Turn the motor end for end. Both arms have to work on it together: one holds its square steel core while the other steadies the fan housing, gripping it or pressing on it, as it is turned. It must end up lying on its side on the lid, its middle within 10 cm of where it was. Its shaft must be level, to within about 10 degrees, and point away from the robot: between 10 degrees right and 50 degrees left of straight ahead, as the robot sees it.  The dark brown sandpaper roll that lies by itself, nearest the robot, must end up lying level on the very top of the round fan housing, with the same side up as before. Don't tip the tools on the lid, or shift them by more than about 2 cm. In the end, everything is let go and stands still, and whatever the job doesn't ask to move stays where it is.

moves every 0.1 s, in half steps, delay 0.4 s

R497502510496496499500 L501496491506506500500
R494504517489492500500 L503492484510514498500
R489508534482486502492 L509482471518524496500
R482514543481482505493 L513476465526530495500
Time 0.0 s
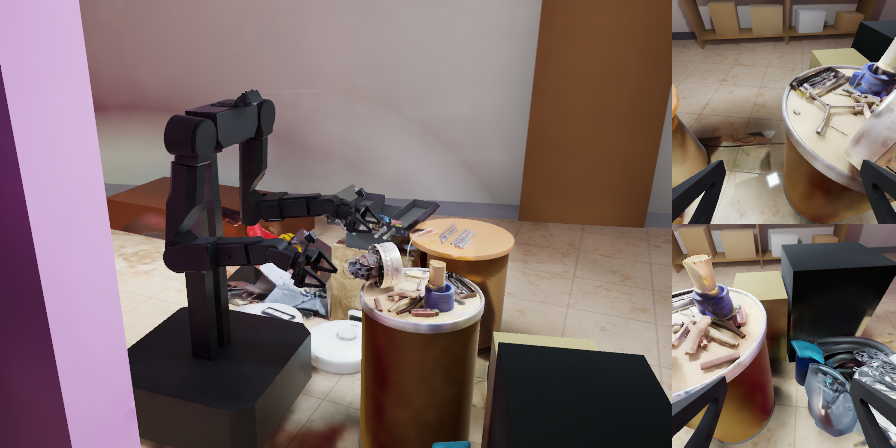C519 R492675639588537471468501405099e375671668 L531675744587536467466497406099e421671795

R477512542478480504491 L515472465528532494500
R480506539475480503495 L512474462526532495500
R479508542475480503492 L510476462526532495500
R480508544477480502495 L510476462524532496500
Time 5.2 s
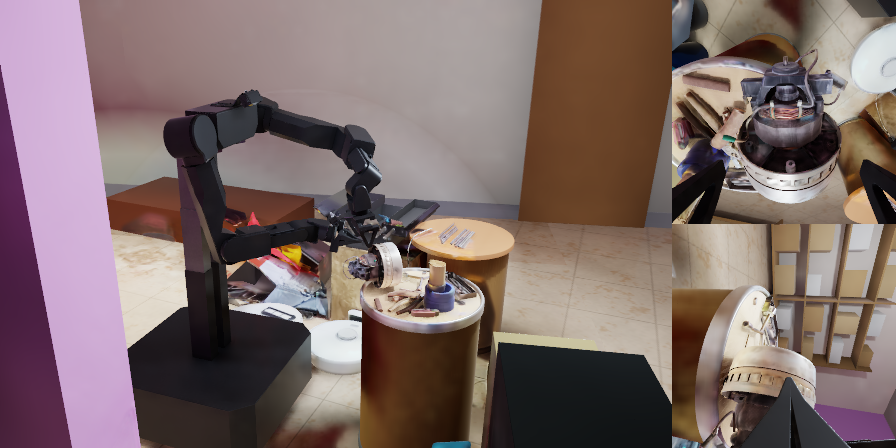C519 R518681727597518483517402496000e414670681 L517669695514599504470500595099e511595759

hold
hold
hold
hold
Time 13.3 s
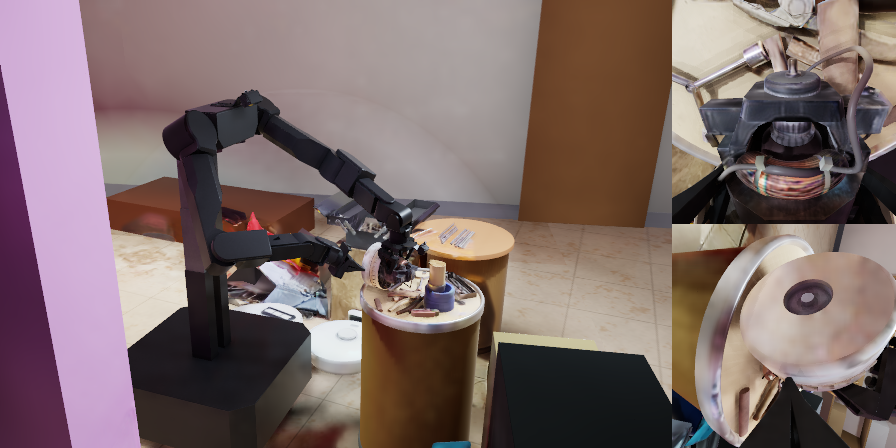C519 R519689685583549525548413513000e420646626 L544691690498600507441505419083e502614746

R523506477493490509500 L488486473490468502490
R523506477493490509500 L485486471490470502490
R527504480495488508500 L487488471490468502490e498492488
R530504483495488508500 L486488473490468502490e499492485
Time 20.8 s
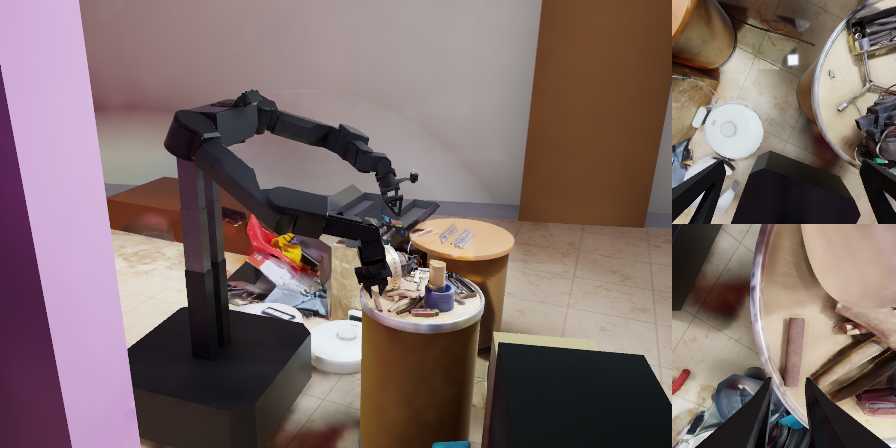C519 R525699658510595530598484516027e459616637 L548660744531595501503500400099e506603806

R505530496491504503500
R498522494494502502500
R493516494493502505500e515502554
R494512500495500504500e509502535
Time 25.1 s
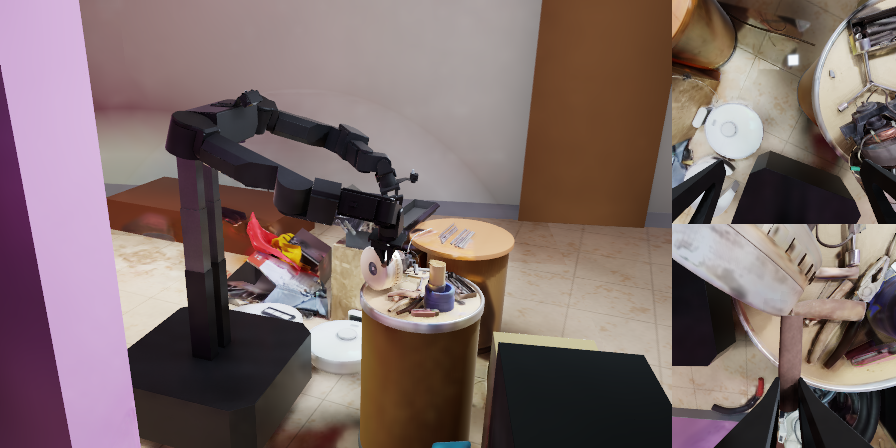C519 R534675666497598519589511456014e464622651 L548660744531595501503500400099e506603806

R438462559474552429500e364604362
R439458554475552426500e365600353
R435456549476540422500e369600350
R434456530479544420500e366600336
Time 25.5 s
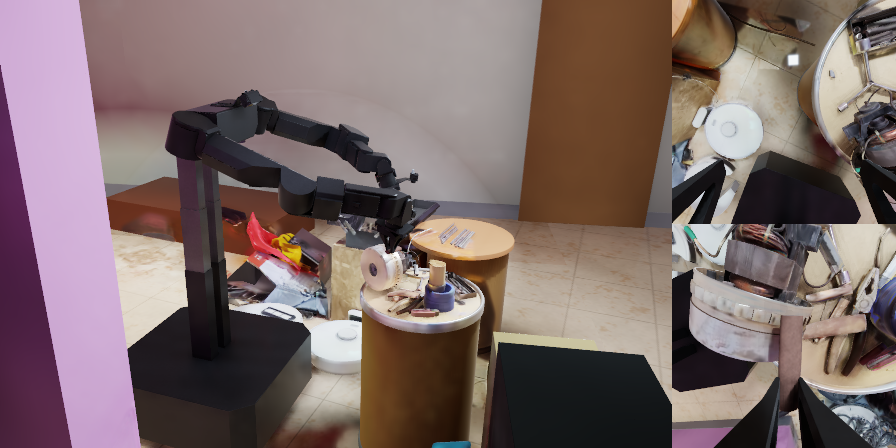C519 R538671679492598521576519438014e467624661 L548660744531595501503500400099e506603806

R433460527479550420500e368596331
R429462526476538417500e369598333
R424468532482538417500e368602331
R424472532482542417500e371598328
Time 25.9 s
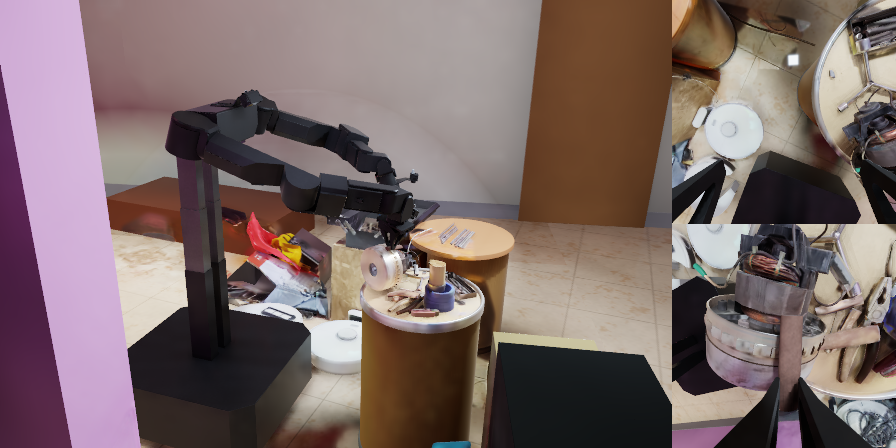C519 R539672686490598517569520431014e468623665 L548660744531595501503500400099e506603806

R424472536482546417500e374594329
R419470540484530416500e376592328
R418468521490530414500e371596315
R417470507490532414500e371598309
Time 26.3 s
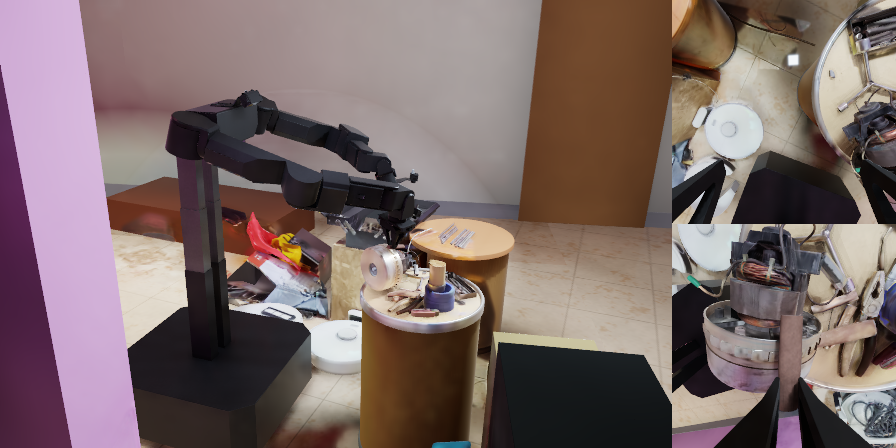C519 R540671687490599513564517425014e469621665 L548660744531595501503500400099e506603806

R416470509490532414500e371598309
R415472512491532416500e369598310
R415474512491532416500e369600310
R413476513491532416500e369600310
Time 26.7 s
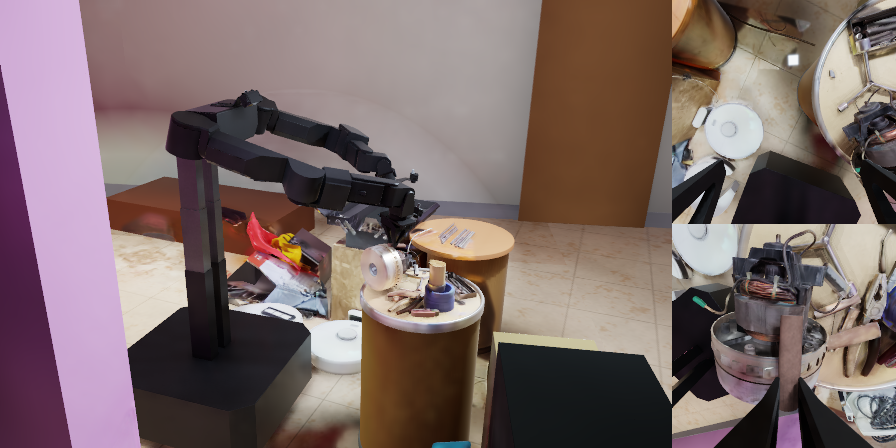C519 R541671692490599510562514423014e470620668 L548660744531595501503500400099e506603806

R413476513489532417500e369600310
R414476510489532417500e369600310
R414476510489532417500e369600310
R414476510489532417500e369600310
R414476510489532417500e369600310
R414476510489532417500e369600310
R414476510489532417500e369600311
R414476510489532417500e369600310
R414476510489532417500e369600310
R413476513489532417500e369600311
R413474513489532417500e369600311
R413476513489532417500e369600311
R413476513489532417500e369600311
R414474514489532417500e369600311
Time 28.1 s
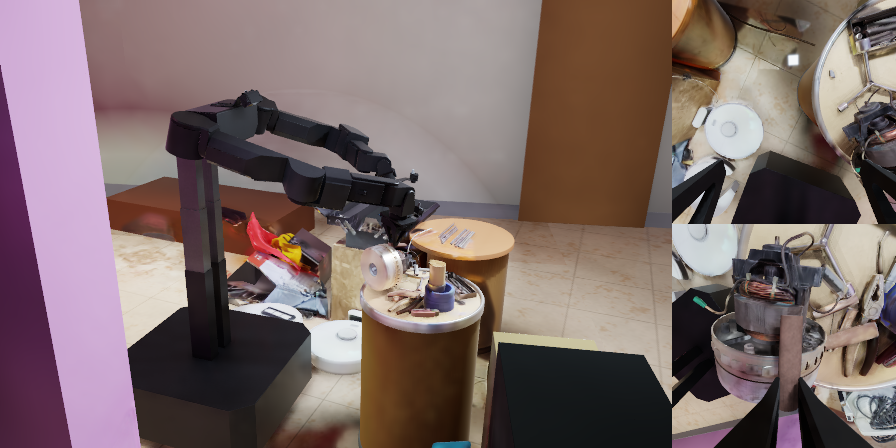C519 R541671691490599510562514423014e470619667 L548660744531595501503500400099e506603806

R414474514489532417500e369600311
R414476514489532417500e369600311
R414474514489532417500e369600311
R414476514489532417500e369600311
R414474514489532417500e369600311
R516482496501502496500
R530466493501504491500
R548442491502506487500
R555432493503506484500
R557426498504508482500e522448520
R553424511506506483500e521450522
R529456504498502490500
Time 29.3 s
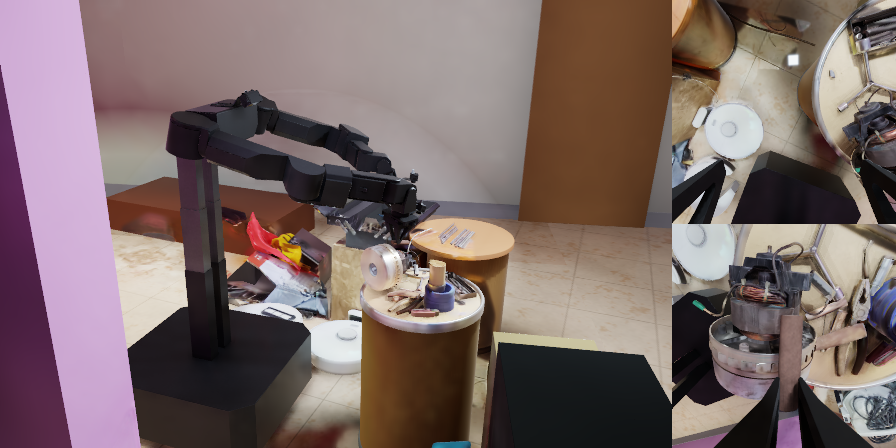C519 R545667689494599511562512423014e471617667 L548660744531595501503500400099e506603806

R511490502495502498500
R497512510
R495514510
R495514515
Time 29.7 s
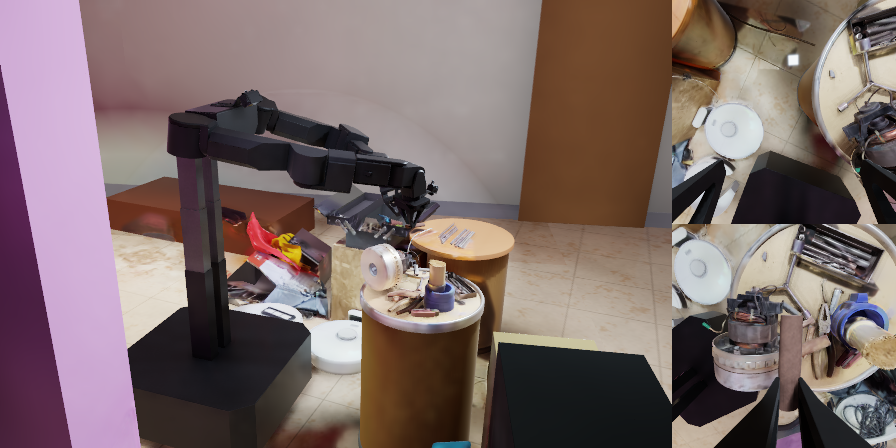C519 R555652687507599515560508420014e475608668 L548660744531595501503500400099e506603806

R495514515
R495514515
R496510512
R498506501
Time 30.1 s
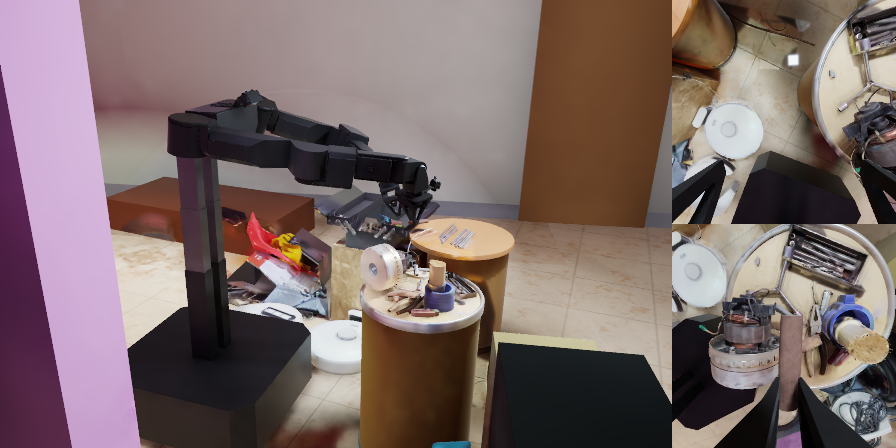C519 R556650686508599514559506420014e475606669 L548660744531595501503500400099e506603806

R500502494
R500502494
hold
hold
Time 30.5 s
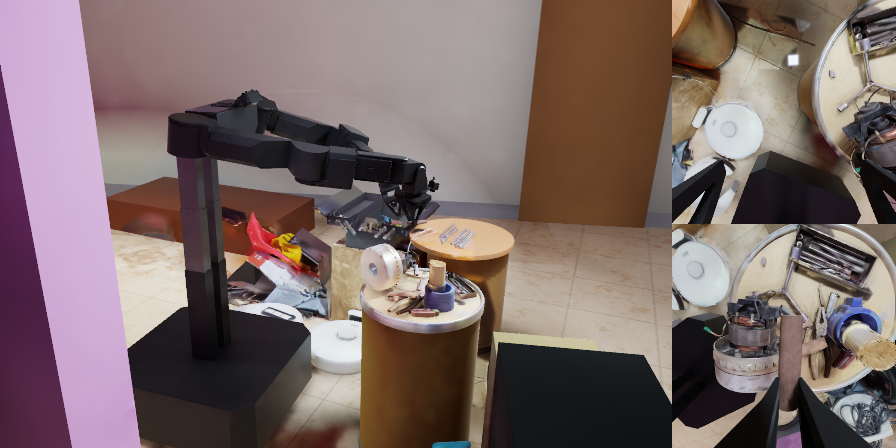C519 R556652689507599514561507421014e475607671 L548660744531595501503500400099e506603806

hold
Re499500496
R498504494500502500500e498500494
R497506492501504502500e498502494
R496508495503502503500e500500494
R496510482501506504500e498498490
R498510467494508502500e498498488
R497508475499508503500e497498486
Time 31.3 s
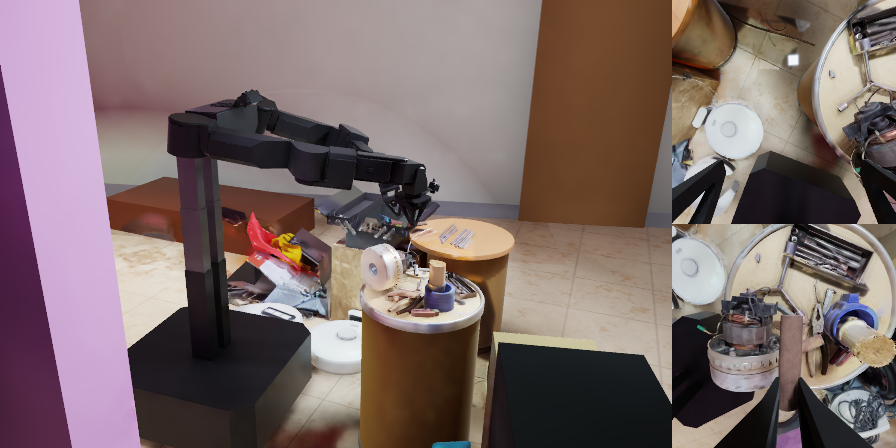C519 R555653688507599512560506420014e475607670 L548660744531595501503500400099e506603806

R493514469498510505500e498498482
R494518453496512506500e497498480
R495516446497514503500e496498478
R499518428485514501500e497498480
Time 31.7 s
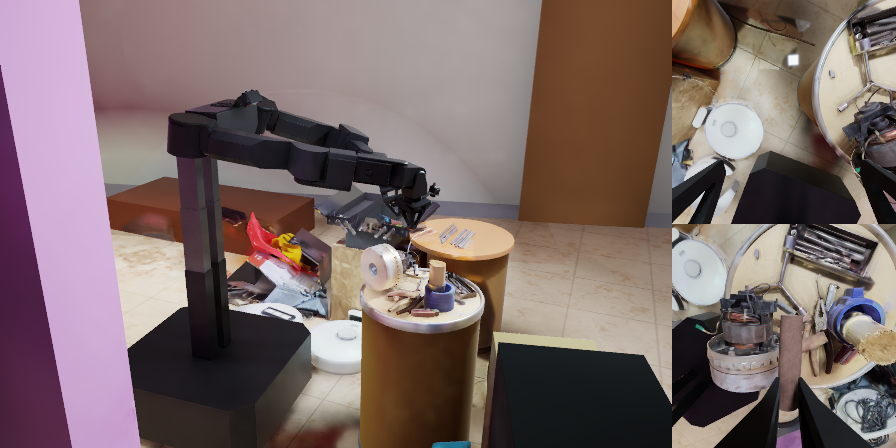C519 R555655686505599514557508418014e475607669 L548660744531595501503500400099e506603806

R499506462505514502500e496498478
R500508449494514502500e498494482
R507506425478514497500e498494482
R506496447488512496500e497492480
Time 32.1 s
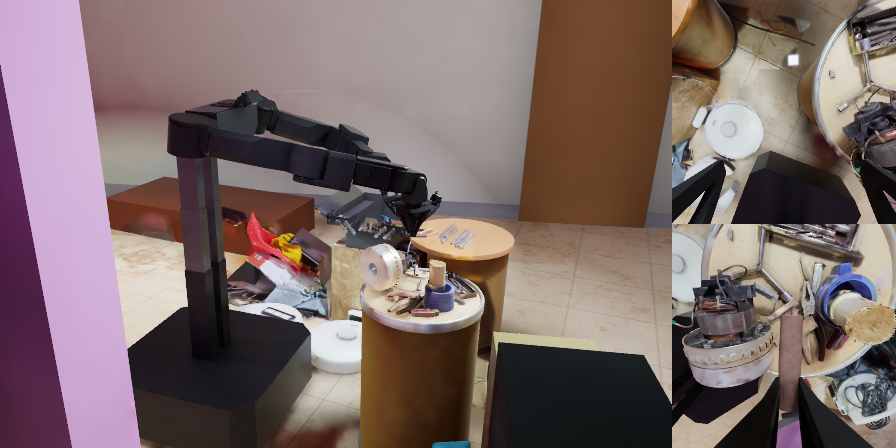C519 R554658678503600510550507414014e475607666 L548660744531595501503500400099e506603806

R508490452494514496500e497490480
R511482449495512493500e496490478
R516474445497514491500e497486474
R521464448496514489500e497480475
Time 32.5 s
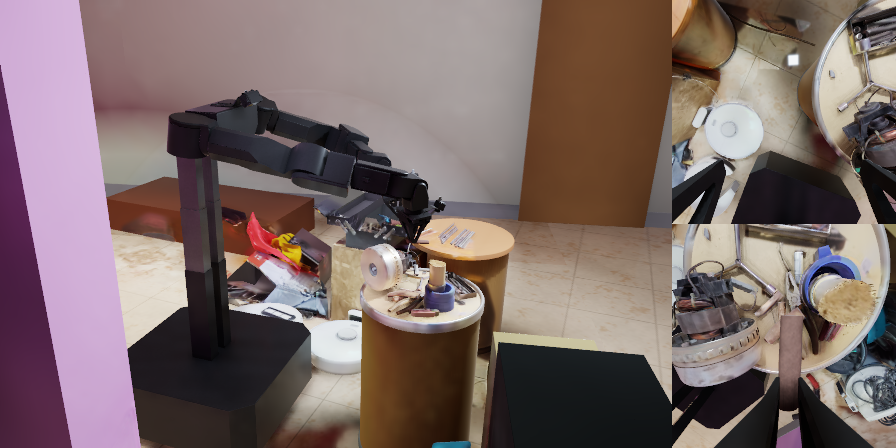C519 R554660669504600509541506409014e474607662 L548660744531595501503500400099e506603806

R526452448493510486500e500476477
R529446451492508484500e499474475
R531440467500506483500e499474475
R527446486498502484500e499480479
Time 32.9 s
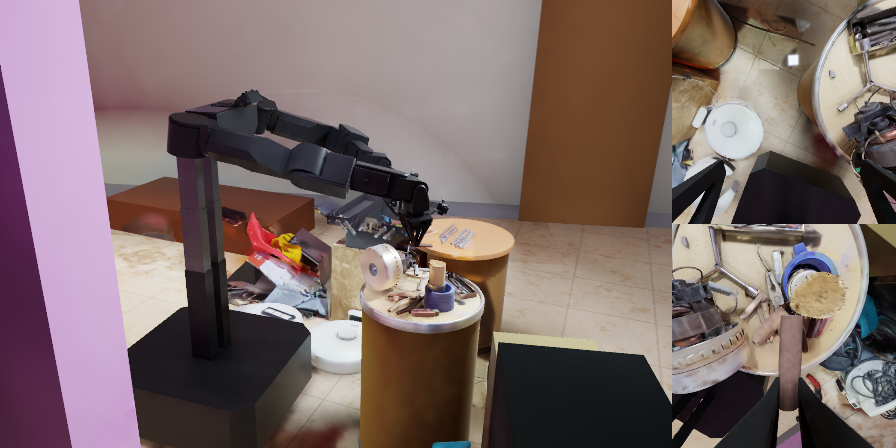C519 R555659663507600506534503406014e473606659 L548660744531595501503500400099e506603806

R525452499499500485500e498482482
R521448522510494488500e497490486
R528454541515496484500e500490494
R523456534503490486500e500480487
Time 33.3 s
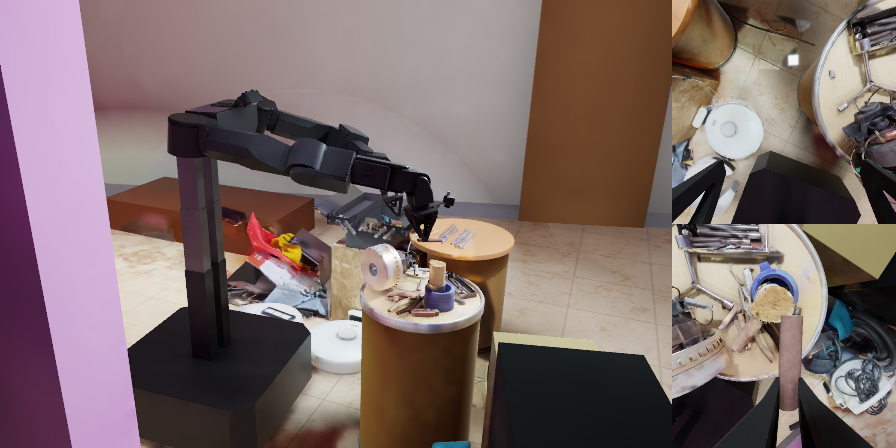C519 R561652654518598497529492405014e474602657 L548660744531595501503500400099e506603806

R519454536504488488500e500476487
R517458534502488489500e501476491
R513466542503486490500e502478493
R506476547502484495500e502478495
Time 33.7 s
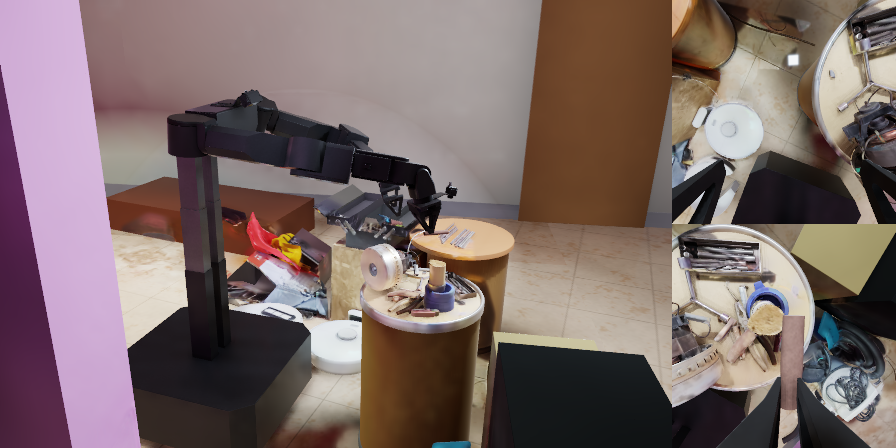C519 R564647657525597498531490405012e474599655 L548660744531595501503500400099e506603806

R503482548501484497500e503478497
R500488551499484498500e504478501
R495496562500482500500e503482503
R489502570501480504500e505482509
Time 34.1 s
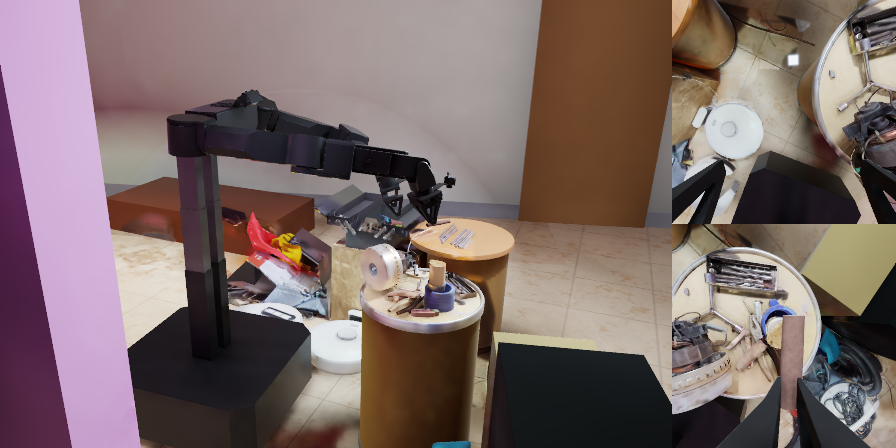C519 R567643664531595501538489408012e474597655 L548660744531595501503500400099e506603806

R487506571503482503500e506484511
R487506562499484504500e506484511
R482508556502486506500e505484507
R484508549501486504500e504486505
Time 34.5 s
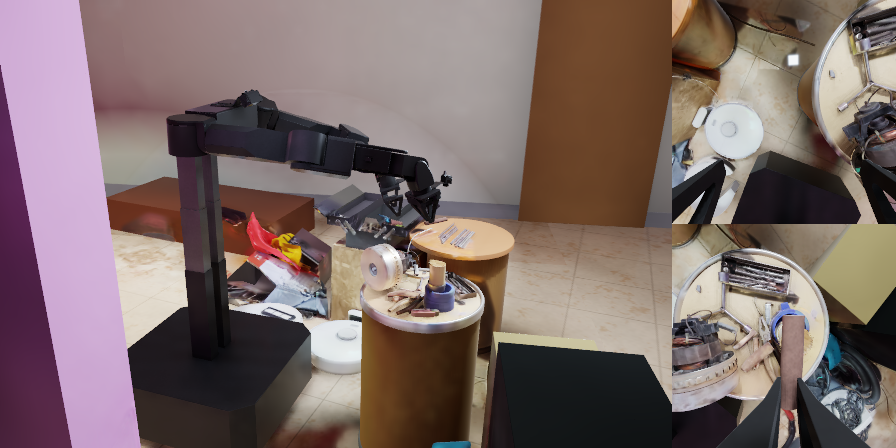C519 R566644670530595504545490411012e474595654 L548660744531595501503500400099e506603806

R483508540499488503500e503488503
R483506536499490503500e502488499
R483508534499492503500e501490497
R486504531501494502500e501490496
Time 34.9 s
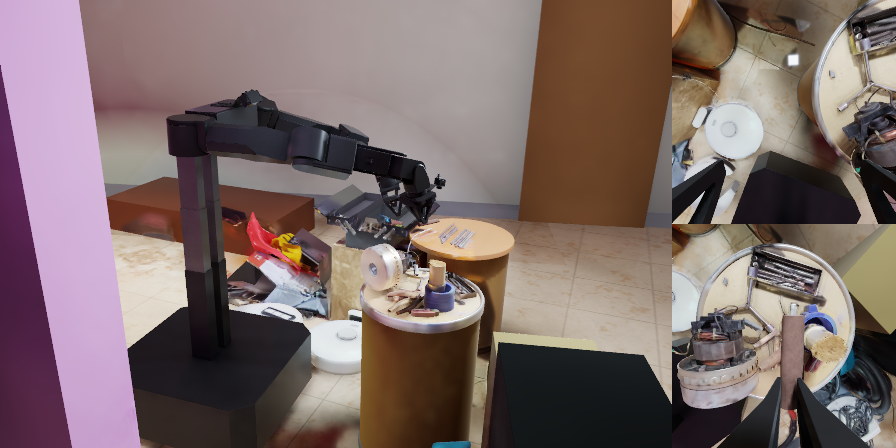C519 R562649680524597509553494416012e475594656 L548660744531595501503500400099e506603806

R488502526500494500500e499492492
R490498521e498494490
R492496520e498494488
R492496520e498494488
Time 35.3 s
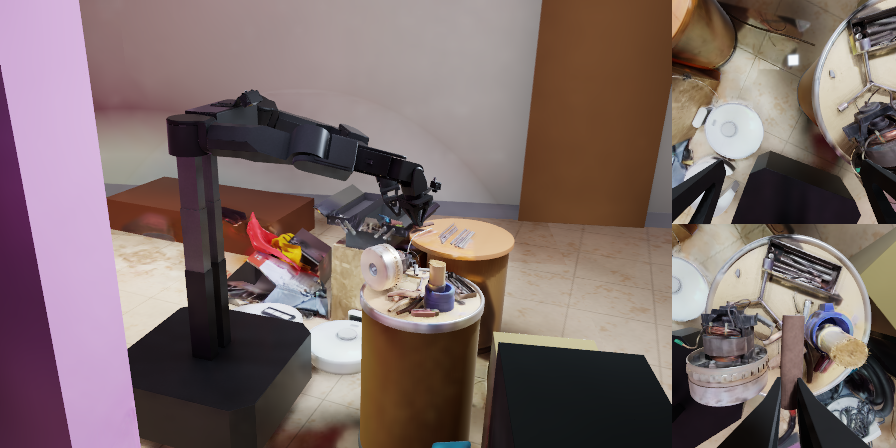C519 R559652684520598510558496418012e476593658 L548660744531595501503500400099e506603806

R492496520e498494488
R495496517e498494488
R496494508e496494484
R498492501e496494482
